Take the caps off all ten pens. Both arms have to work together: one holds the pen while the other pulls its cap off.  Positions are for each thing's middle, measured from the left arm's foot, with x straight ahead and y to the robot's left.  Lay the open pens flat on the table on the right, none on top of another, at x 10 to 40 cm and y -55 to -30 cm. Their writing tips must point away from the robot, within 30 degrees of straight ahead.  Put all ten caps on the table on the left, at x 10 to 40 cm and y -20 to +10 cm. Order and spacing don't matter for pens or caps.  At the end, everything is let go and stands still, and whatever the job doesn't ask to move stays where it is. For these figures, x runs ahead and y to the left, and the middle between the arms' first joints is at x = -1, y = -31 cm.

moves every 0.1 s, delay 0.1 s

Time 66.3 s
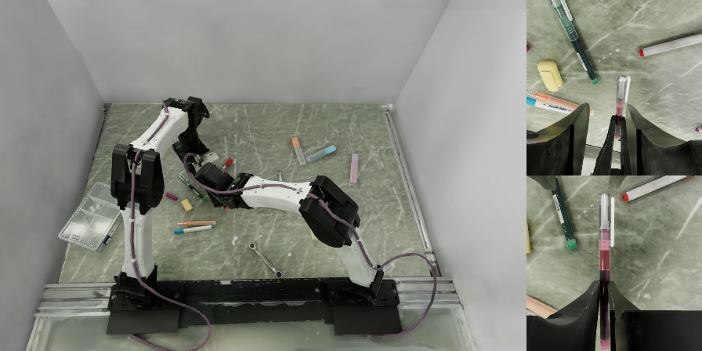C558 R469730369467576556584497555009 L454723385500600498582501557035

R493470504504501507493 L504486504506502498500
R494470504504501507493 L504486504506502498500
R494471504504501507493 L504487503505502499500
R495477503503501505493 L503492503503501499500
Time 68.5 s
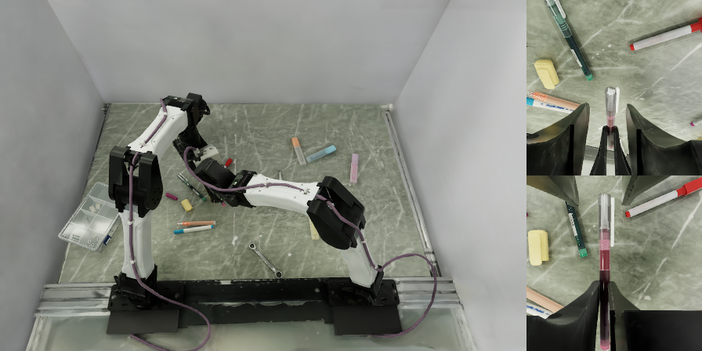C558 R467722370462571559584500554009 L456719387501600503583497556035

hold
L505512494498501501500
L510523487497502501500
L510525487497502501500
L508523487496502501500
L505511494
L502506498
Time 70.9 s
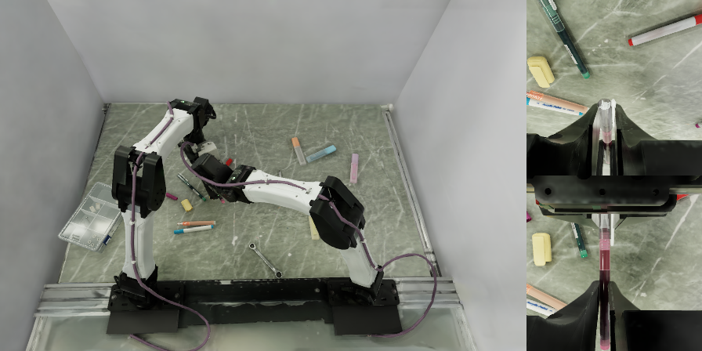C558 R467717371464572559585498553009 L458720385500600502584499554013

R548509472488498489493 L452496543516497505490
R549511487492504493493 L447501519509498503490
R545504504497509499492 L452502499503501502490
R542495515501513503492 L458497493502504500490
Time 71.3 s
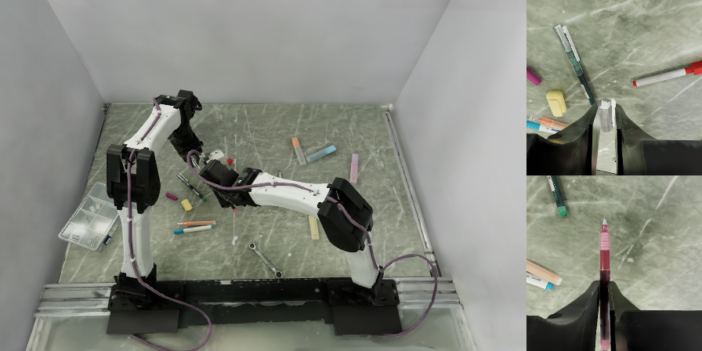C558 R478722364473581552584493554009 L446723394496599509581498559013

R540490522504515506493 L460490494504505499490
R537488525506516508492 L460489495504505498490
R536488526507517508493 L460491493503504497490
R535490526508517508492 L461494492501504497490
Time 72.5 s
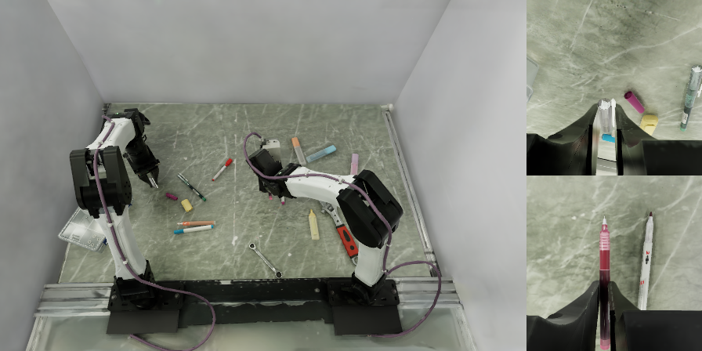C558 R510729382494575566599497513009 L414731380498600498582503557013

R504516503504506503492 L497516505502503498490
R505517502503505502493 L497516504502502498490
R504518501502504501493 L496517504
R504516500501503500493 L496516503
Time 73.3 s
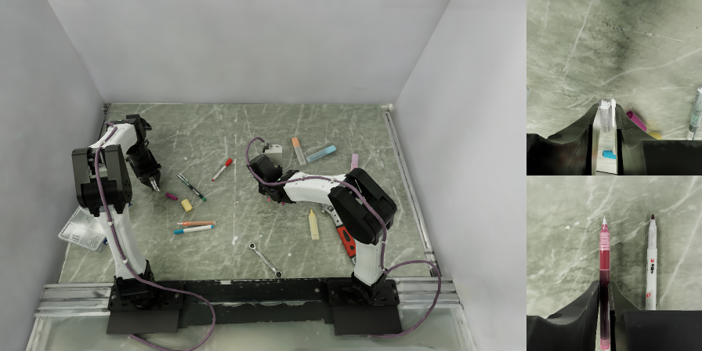C558 R510735384495572569600500507009 L414738381499600500583501555013

R505513497 L496511502
R505509497 L496508503
R505506498 L496505503
R505505498 L496503502
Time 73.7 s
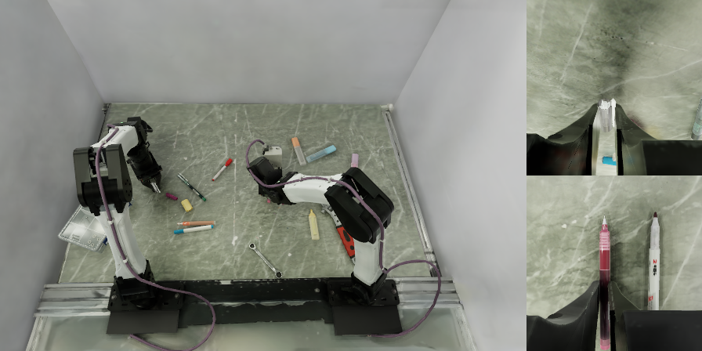C558 R510738384495572569600500507009 L414741381499600500583501555013

R505505498 L496503502
R505505497 L496503501
R505505497 L496503501
R504503498 L498502501
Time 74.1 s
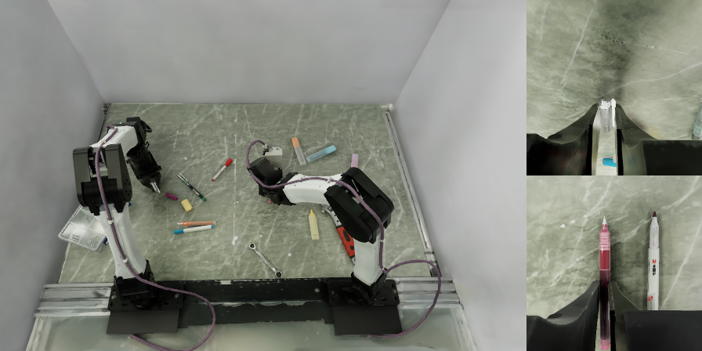C558 R510738384495572570600500506009 L414741381500600500584500555013

R502501499
hold
hold
hold
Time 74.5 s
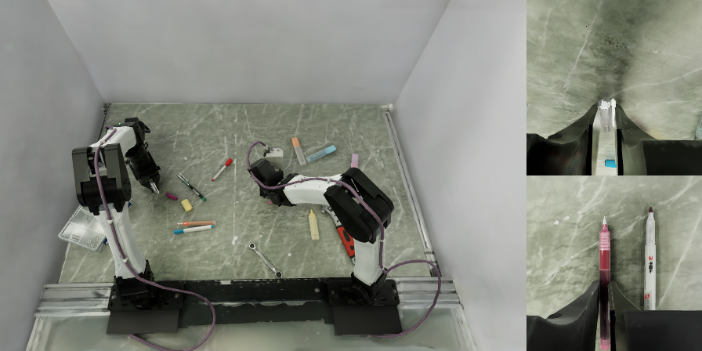C558 R511739384496572569600500506009 L413742381501600500584500555013

R500499500500500500516 L500499501500500500520
R500499500500500500516 L500498501500500500520
R499478500500500500515 L500479501500500500518
R499456500 L500460501
R499440500 L500445501
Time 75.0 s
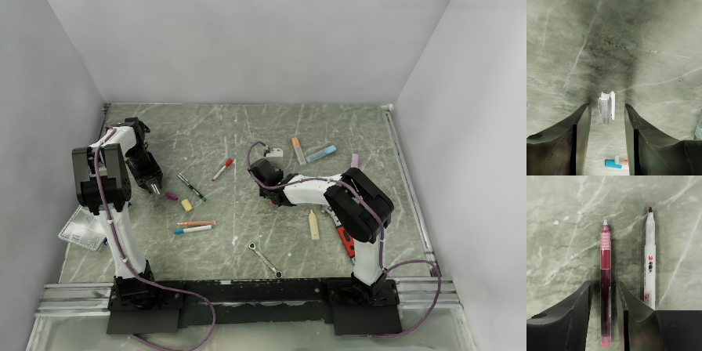C558 R512739383497573569600499506023 L413741382501600500584499554032

R497424503502500502500 L501437500
R485436503503497503500 L494449495
R476461498501494501500 L487462493
R468486494499490499500 L480476491
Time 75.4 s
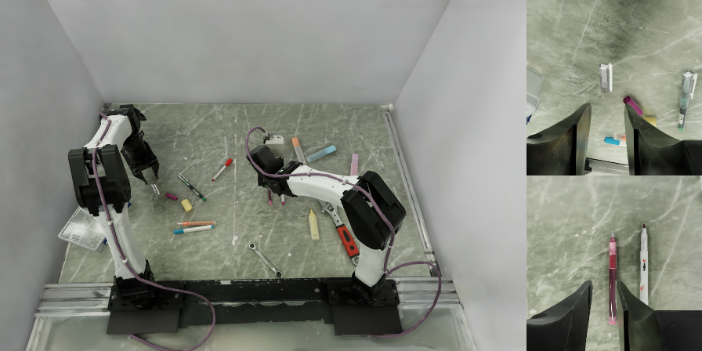C558 R510724385495571570600501506023 L413730384501600500584499554032

R461498491498486498500 L475483492
R455503492498484498500 L481484496
R453502494498482498500 L489485499
R450498496499481499500 L497486501
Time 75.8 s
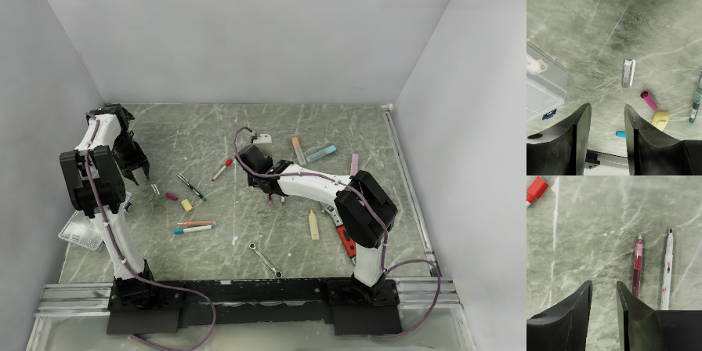C558 R500723384490571570599500514023 L406727381501600499583500556032

R447496496499480500500 L499487500
R447496496499480501500 L500487501
R446497495499479501500 L500488501
R447497494499479501500 L500488502
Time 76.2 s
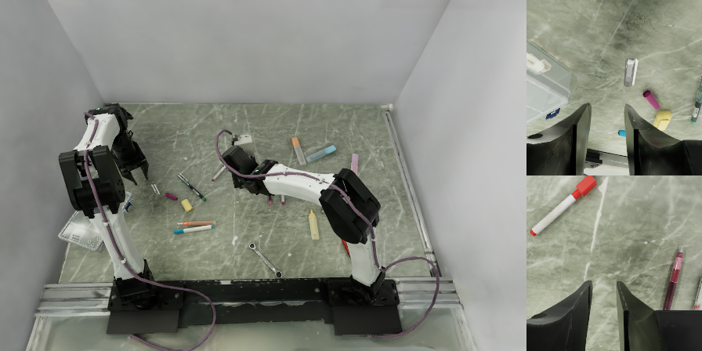C558 R487724384481571567596499528023 L406727381501600499584500555032

R446496495500479501500 L500490501
R445496494500479501500 L500491501
R446496494500479501500 L500494501
R447497493499479501500 L500497501
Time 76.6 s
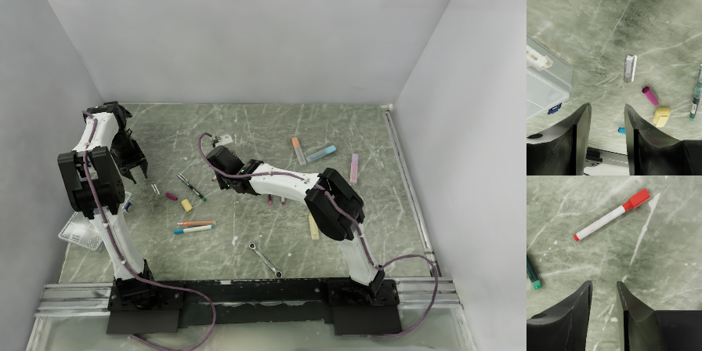C558 R474726384471571564591499542023 L406724381501600500584499555032

R448497492499479500500
R449498492499479500500 L500502500
R452499490498479499500 L500502500
R464499489498482499500 L500502500
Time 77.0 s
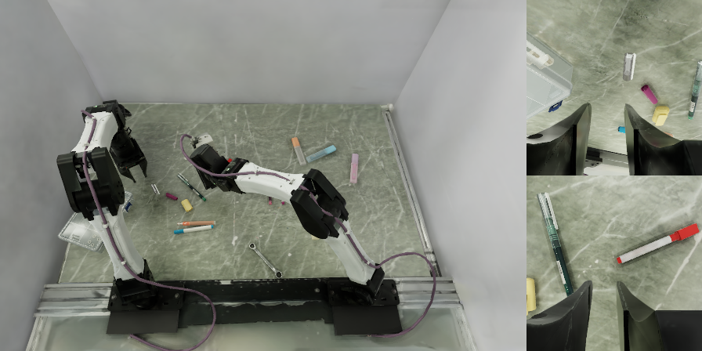C558 R460727384461570559583500555023 L406723382501600501584499555032

R471504489498483499500 L500502500
R477508489498485499500 L500502500
R477509491499485499500 L500502500
R478507491499487500500
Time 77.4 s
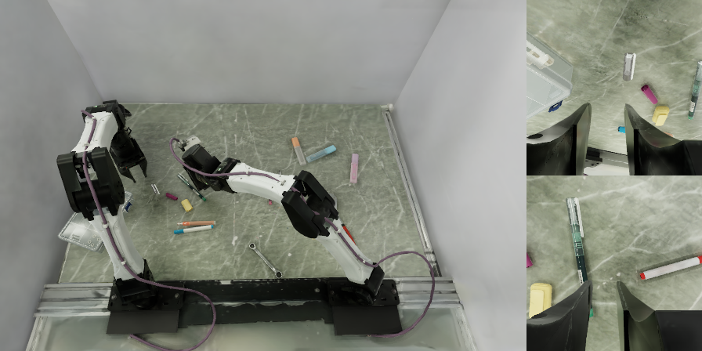C558 R453730384456571554577500564023 L406723382501600501584499555032

R481505491499488500500 L500502500
R482501492500490502500
R483498493500491503500
R484498494500492503500
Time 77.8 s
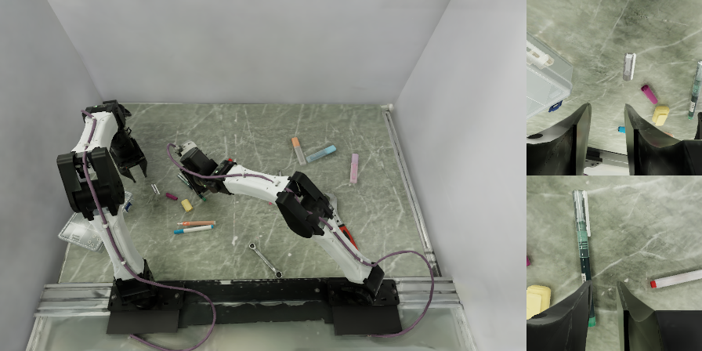C558 R451735383455573551573499568023 L406723382501600501584499555032

R483500494500492503500
R484502495501492503500
R484500495501493503500
R484495495501493504500
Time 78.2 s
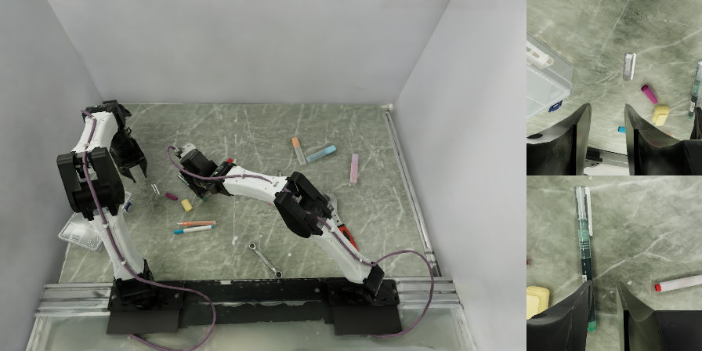C558 R451737382454574549572499569023 L406723382501600501584499555032

R485493495501494504500
R486493495501494503500
R487494494500494503500
R487494494500494503500
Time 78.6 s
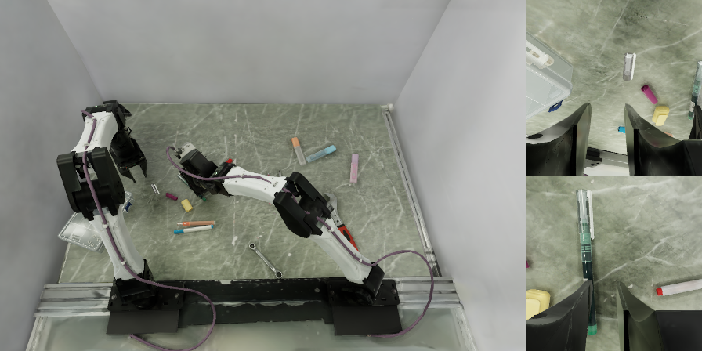C558 R450737383453573549571499570023 L406723382501600501584499555032

R488494495500495503500
R490493497501496502500
R493494499501498502500
R497495501
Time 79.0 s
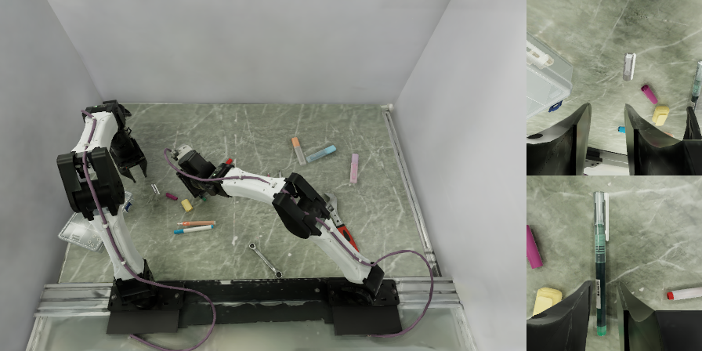C558 R447736381449572547568500573023 L406723382501600501584499555032

R500498502
R502500502
R502500502
R502500502
R502500501
R502500501
R502500502
R502500502
R502500501
hold
R500507500
R500514500
R500517500
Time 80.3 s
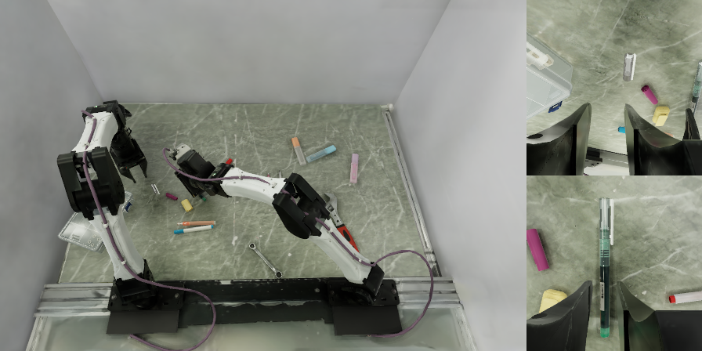C558 R446736381448571547567501574023 L406724382501600501584499555032

R502521500
R504521499
R506519498499501497500
R506516497499501497500 L507497505
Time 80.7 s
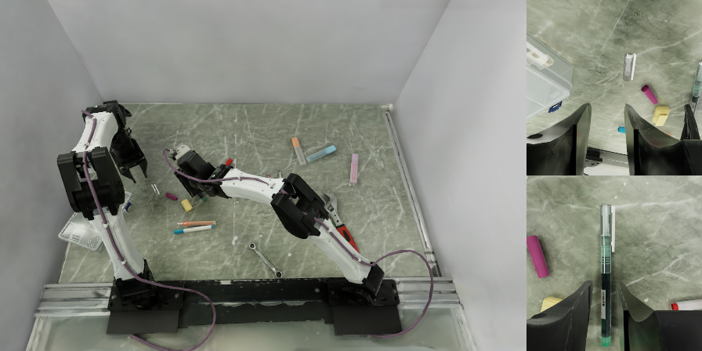C558 R445737382447570548567501574023 L406724382501600501584499555032

R506514497 L513493510500499500500
R506513498 L521489518501497500500
R506513498499501497500 L530486522501495500500
R506512498 L534484522500494500500
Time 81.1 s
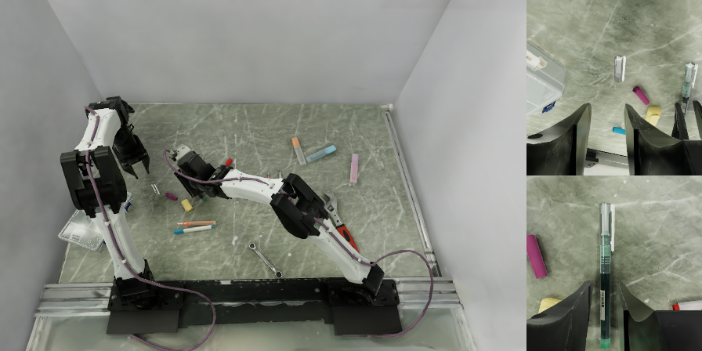C558 R445738382447570548568501574023 L408722386500600502584499555032

R504510498 L535484521499492500500
R502506499499500499477 L534484519498491499500
R500502500499500500477 L533485518498491499500
R500487499499500500485 L530487514498492499500
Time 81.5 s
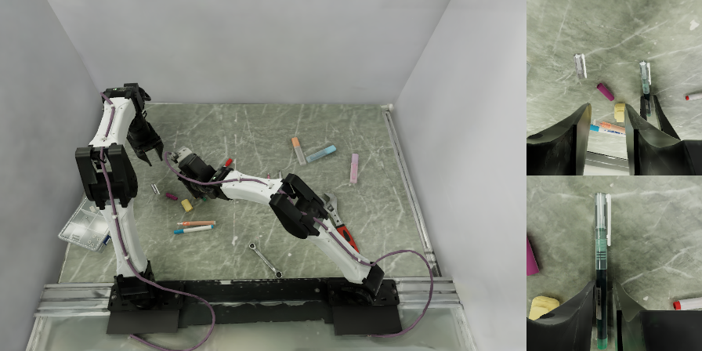C558 R446740381449571548568500573012 L418717395500600505582497558032

R500472499499500500493 L527489511497492499500
R501457499499500500493 L524490508497493499500
R500457499499500500493 L517493503497494499500
R499444500 L520498496497494500500
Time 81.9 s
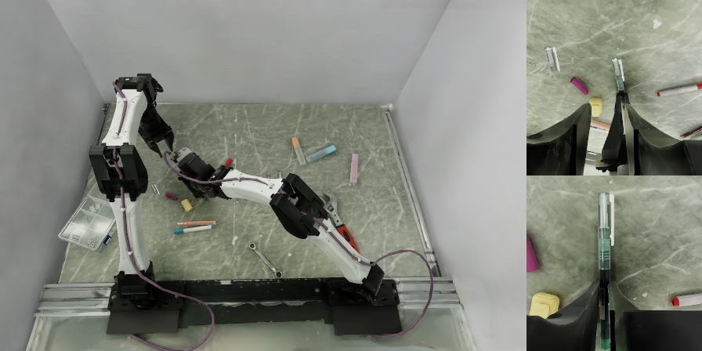C558 R447739381450573547568499573009 L426714401500600505579497562032

R498436501 L523501490497494500500
R499434500501500503493 L524502490498495500500
R505443498502501504493 L525505486499495499500
R512457494501503503493 L521501487503495499500
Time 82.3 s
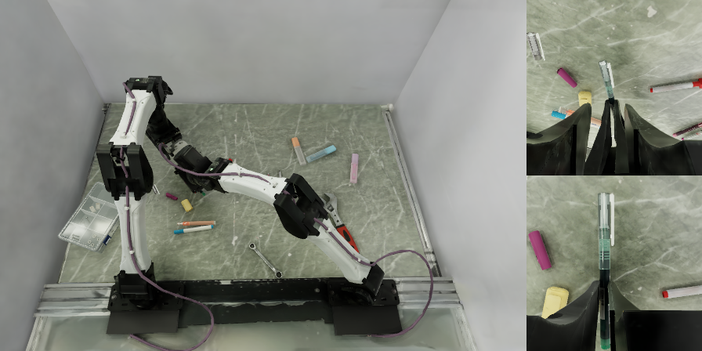C558 R446731381451574547568499573009 L432717399500600499576500564032

R517466491501504503493 L517497488505494499500
R514467493502504504493 L513490494508495500500
R511467495503504505493 L512488499509496500500
R505464498504503507493 L510490499508497500500
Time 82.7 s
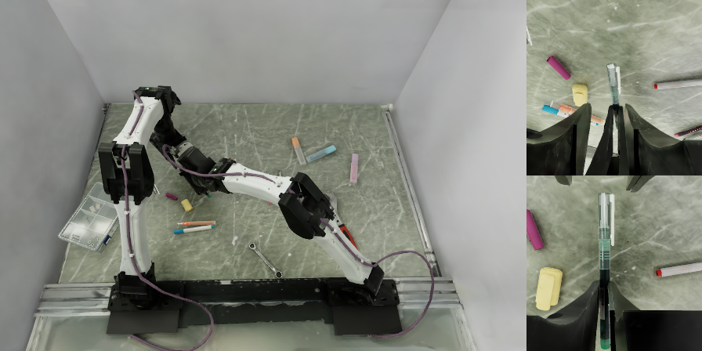C558 R452732379455577546570498572009 L437720393501600497574502567032

R503462498504503508493 L509493498506497500500
R502461498504503509493 L507493497506497500500
R501461499504503509493 L507492497506498500500
R501462499504503509493 L507491496506498500500
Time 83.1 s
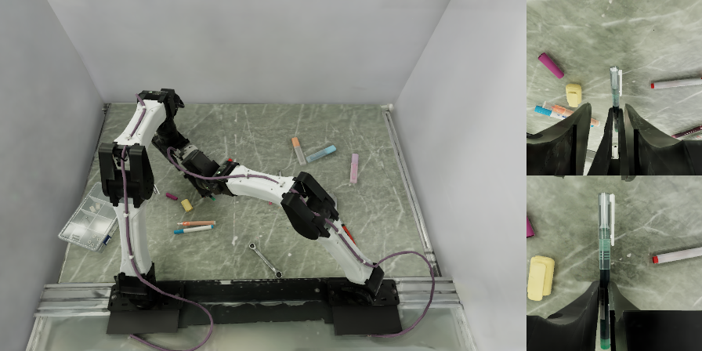C558 R455732377457577547571497570009 L439722392501600498573501568032

R499462500504503508493 L506489498506499500500
R497463500504503508493 L505488500505499500500
R495462501504502508493 L503488500505499500500
R495463501504501507493 L502489500504499500500
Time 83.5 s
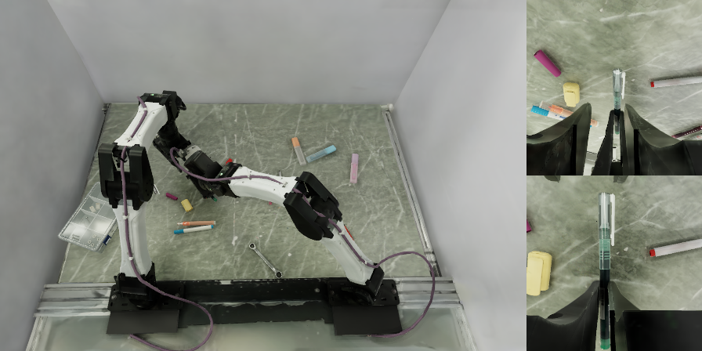C558 R457732377457576548573498569009 L440722391501600500573500568032

R495463501504501507493 L502489500504499500500
R495463501504501507493 L502489500504499500500
R495465500504501507493 L502489500504499500500
R495472500503500505493 L501492500503499500500
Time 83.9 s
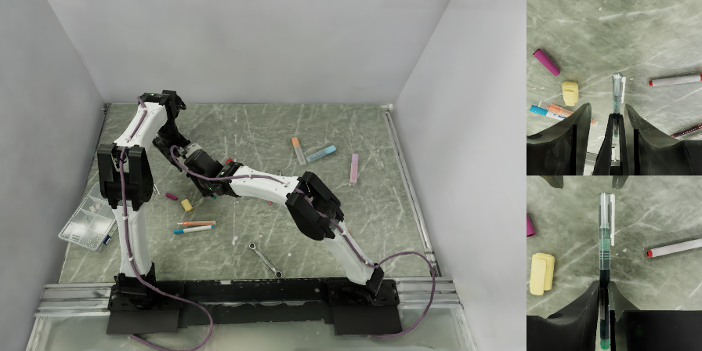C558 R456728377455574550573499568009 L440721391501600501572499569032

R497486499501500503493 L500496500
hold
R500509500 L499505499
R500509500 L499504500
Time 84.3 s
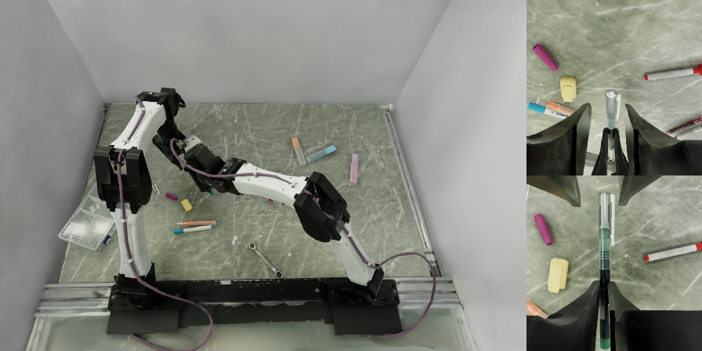C558 R455721377452570552573501568009 L441718392501600504572496569032

R500509500 L499504500
R500508500 L499503500
R500508500 L499503500
R500508500 L499503500
R500508500 L499503500
R500507500 L499503500
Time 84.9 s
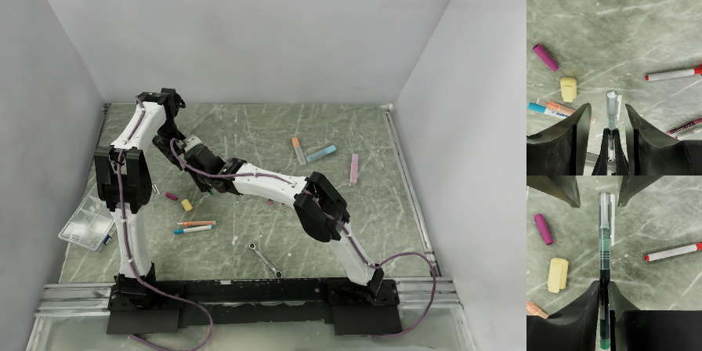C558 R455721377452571552574501568009 L441718391501600504572496569032

R500505500 L499502500
L499502500
R500498500 L499502500
R499496500 L499502500
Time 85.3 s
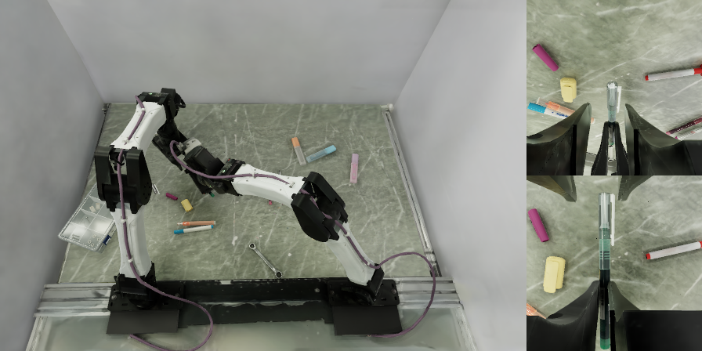C558 R455723377453572551574500568009 L441718391501600504572496569032

R500497500 L500502500
R500497500 L500502500
R500498500 L500502500
R500498500
R500498500
R500498500
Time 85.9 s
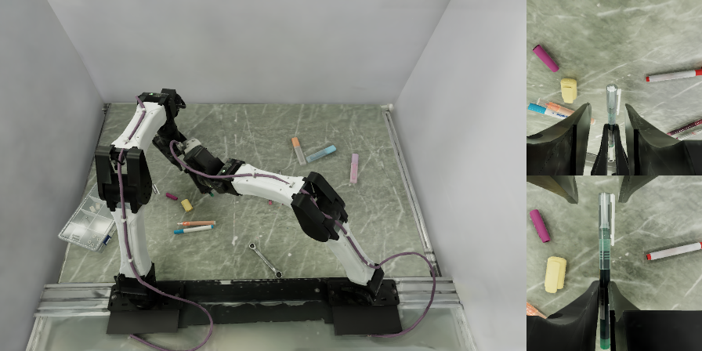C558 R455723377453572551573500568009 L441719391501600503572497569032

R500498500
R500498500
L506512496499501500500
L512524491497502500500
L513525491497502500500
L512519493
L507509500
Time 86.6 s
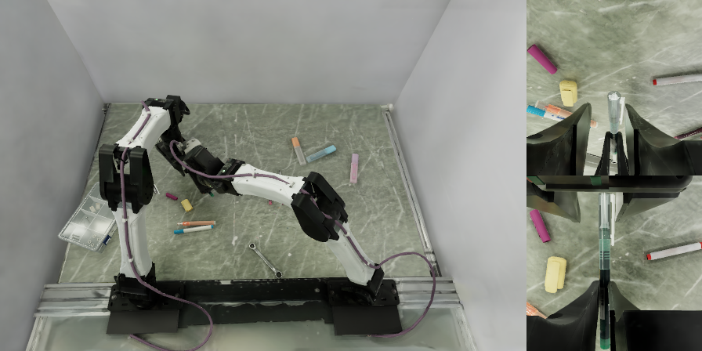C558 R455723377453572551573500568009 L443724389500600500573500568032

L503504502
L502502500
L501502499
L501502498500500500493
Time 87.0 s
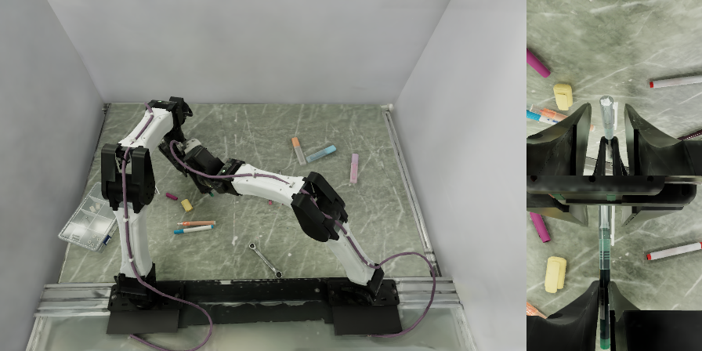C558 R455723377453572551573500568009 L444726389500600501574499568032

L501502498500500500493
L501501498500500500469
L501500499500500500474
L501499500501500500484
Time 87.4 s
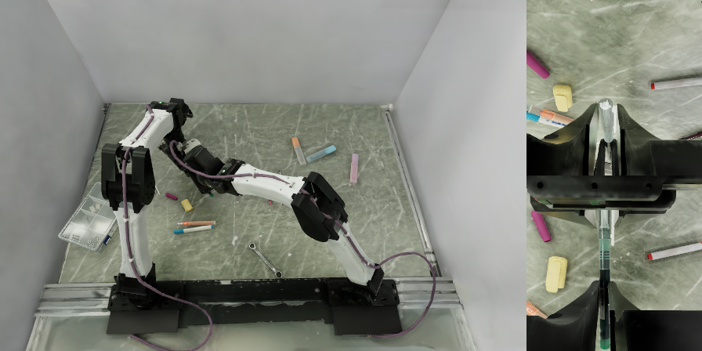C558 R455723377452572550573501568009 L444727389501600501573499568015

R501498502 L500498499500500500487
R504499499499500498493 L497495504502500501487
R506498495498500497493 L494490509504499502487
R510497490496499494493 L489484517508498504490
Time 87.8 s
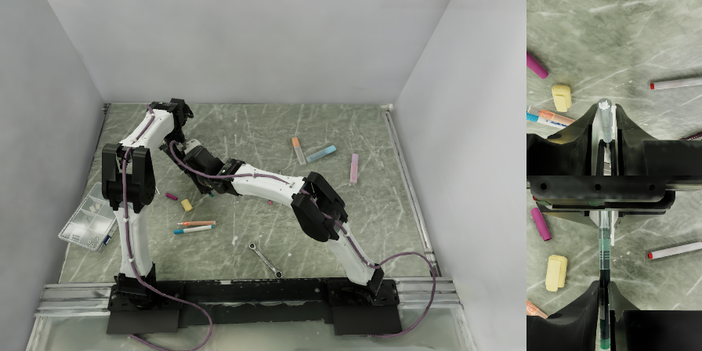C558 R455723376452572550573501568009 L444727389501600501573499568014

R515496485494498491493 L484478525511498505490
R520494479491498488493 L480471533515497507490
R525494474489497486493 L474467541519496509490
R528495470489497486493 L468472548519496509490
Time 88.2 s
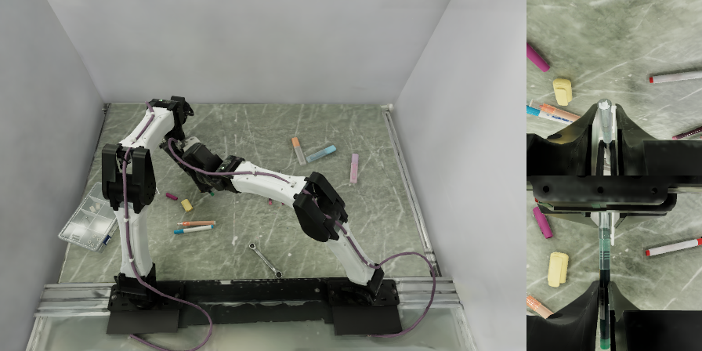C558 R456720376454574549573500568009 L445724389500600500573500568014

R531497467490497486493 L461478556519496509490
R542504473491501488493 L464489544518497509490
R552513476490503488493 L467502529515497508490
R553519489494510493493 L481512496505499504490
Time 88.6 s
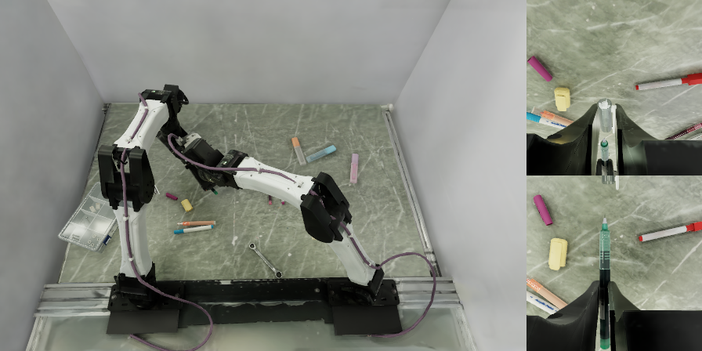C558 R461715373458578547573498568009 L439719397496599511571495570014

R550517504498517498493 L497511475498502500490
R549513514502522501493 L505503475500504497490
R548506524506525504493 L507498477501504496490
R546502527508526505493 L509505481500505494490
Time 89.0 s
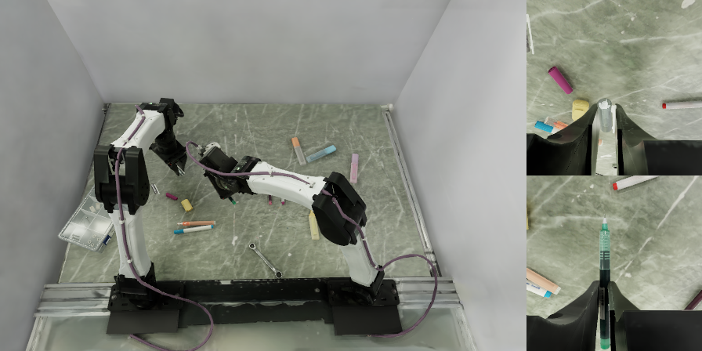C558 R476721370469583547581497559009 L435727388493600504570502572014

R545501526509527506493 L509513484498505493490
R544502526509527506493 L508523493499504494490
R546505525509527505493 L506529499499504494490
R545511524509527505493 L505530504501503495490
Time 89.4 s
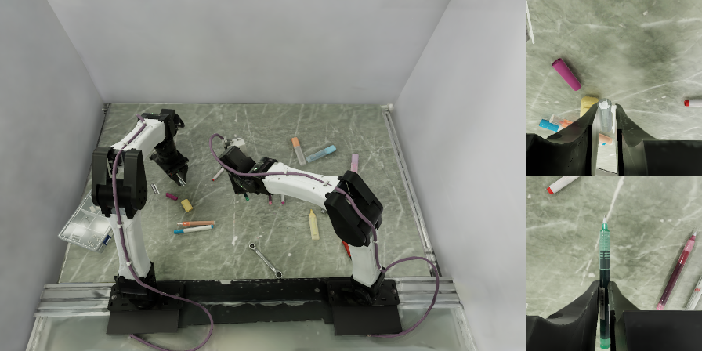C558 R489722376479579558592497538009 L437732382496600500571503570014

R542516522509527504493 L504532507502502496490
R530514516507521504493 L503527504501502497490
R519518512506516503493 L503517504501502497490
R511520508505512503493 L503507506501502497490
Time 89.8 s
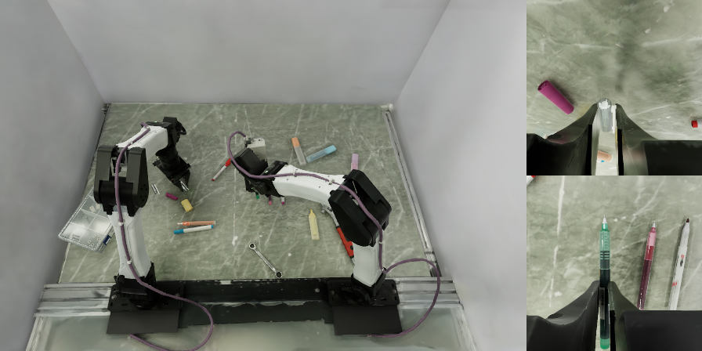C558 R499726381490575565598499517009 L437740382497600500572502569014

R509525506504510501493 L503503505501502497490
R510529503503509500493 L502503502500502497490
R509527502502507498493 L502503502500502497490
R510530500500505497493 L502503501
